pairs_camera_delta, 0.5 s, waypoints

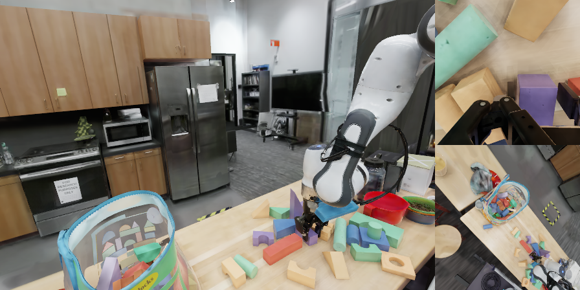R 340 330 761, 7 96 29, -94 16 -30, 53. Camera 585, -7 -96 -28

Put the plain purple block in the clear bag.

position x=+0 y=+0 z=+0 rotation rx=-0.7 ry=+0.0 rz=-0.2 grip=-40
